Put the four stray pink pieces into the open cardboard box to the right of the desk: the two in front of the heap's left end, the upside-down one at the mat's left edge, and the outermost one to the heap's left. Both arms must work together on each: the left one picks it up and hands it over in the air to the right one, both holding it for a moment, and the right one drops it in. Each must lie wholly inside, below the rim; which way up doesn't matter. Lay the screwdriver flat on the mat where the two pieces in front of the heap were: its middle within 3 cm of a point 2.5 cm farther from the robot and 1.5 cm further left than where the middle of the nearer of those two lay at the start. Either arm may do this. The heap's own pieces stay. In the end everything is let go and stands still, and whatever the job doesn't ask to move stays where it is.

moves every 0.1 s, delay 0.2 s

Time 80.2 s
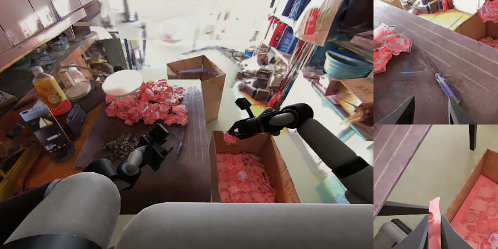C546 R543626361449575542582526552010e600583267 L485618340556543571570522432033e408565245

R519528499500505494490 L500497503498497501500
R519524502501505495490 L501496503498496501500
R521527505502505494490 L502499501495495500500
R525534504502506493490 L502499502495494500500
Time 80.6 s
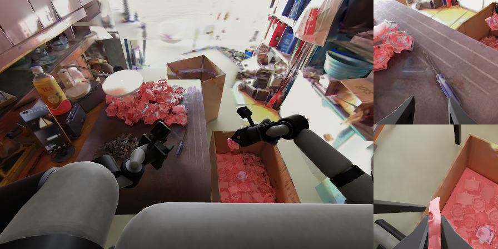C546 R550638361458578546586518547010e600585264 L485619340552547572573519435033e407563248

R517525500501505496490 L501495504498496500500
R516523502501505496490 L503499500495495500500
R520527504502505494490 L503500501493493500500
R524533504503506493490 L504498502493492500500
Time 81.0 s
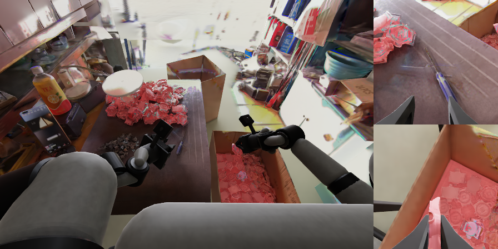C546 R556648361465580549590513543010e599587263 L486619340547551572577516438033e408563251

R516522502502504495490 L504497503496495500500
R514522500501504496490 L505500502493494500500
R511512503501503497490 L503499500495494500500
R514512502501504497490 L506496498494492498500
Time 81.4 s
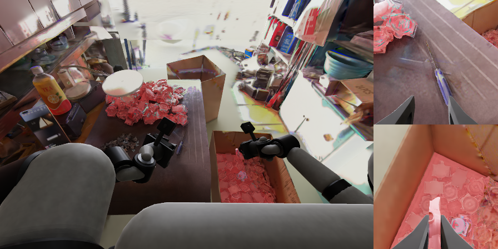C546 R562659362474581552592505538010e596589262 L487620341540558571582512444033e411566252

R511509504502503497490 L505499497493492500500
R510511502501502498528 L506497501490488500500e553541478
R508510501501501499528 L507498500488486500500
R507503502501501499523 L508496499492490497500
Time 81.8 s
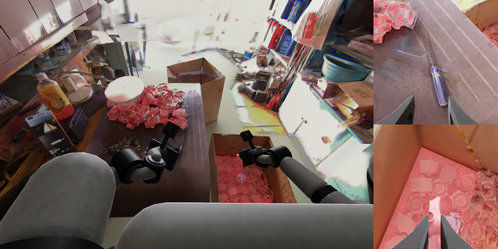C546 R566678363480582554594500534012e592599265 L489633342532565569587508452033e421590247

R506502503501501500505 L506497502494492498500
R507505503 L501501504494492501500
R509507502 L505502503494492499500
R508503502 L503503501496495500500
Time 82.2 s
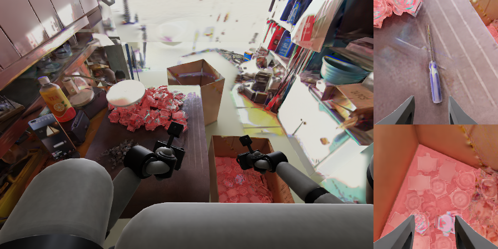C546 R566680364480582554594500534037e590596267 L491632342523573564593503463033e440602243

R507501504 L503506500497497500500
R507502504 L503507501497498500500e519507499
R508503503 L502509502497498500500e520507499
R508501503 L505506500
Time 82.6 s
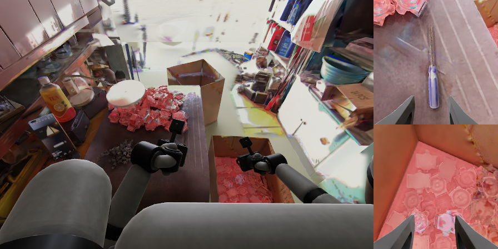C546 R567683364480582554594501534037e589596268 L492633344519576563595502470033e450607244

R507499503 L503505499
R507498504 L502504499
R506498503 L502503499e509502497
R506498503 L502501499e509502497
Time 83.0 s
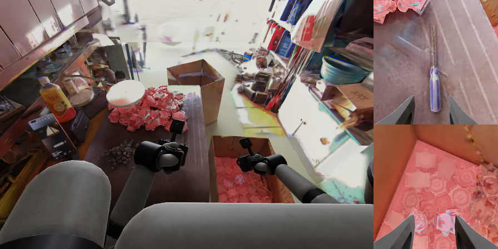C546 R567684364480582554594501534037e588596268 L492635345518577562596501471033e455609244

R506498503 L503502497
R505499502 L504500497
R503499501 L503499498
R502499500 L502499498
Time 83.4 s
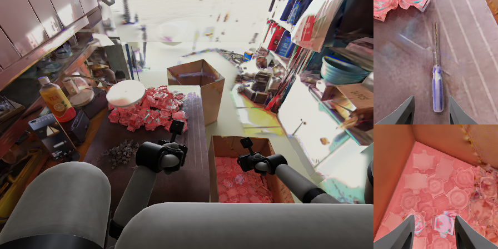C546 R568684365480582554594500534037e588596268 L491636345517577562596502471033e456609243

hold
hold
hold
hold
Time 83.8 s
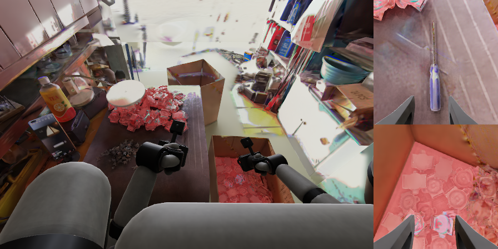C546 R569684365480581555594500534037e588596268 L492636344518577561596501471033e457609243

hold
L501502502
L502505504
L503511509
L504515514
L503514515e510501507
L503512514e512501505
